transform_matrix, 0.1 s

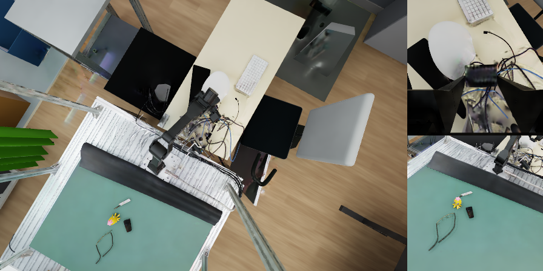R -107 499 117, -2 44 -90, 100 1 -2, 56. Camera 42 332 969, -4 3 -100, 58 81 0
matrix: 0.004 1.000 -0.020 -0.107 0.899 0.005 0.438 0.499 0.439 -0.020 -0.899 0.117; gripper: 0.056

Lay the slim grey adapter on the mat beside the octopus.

matrix: -0.035 0.999 -0.039 -0.115 0.898 0.049 0.438 0.456 0.439 -0.020 -0.898 0.163; gripper: 0.015
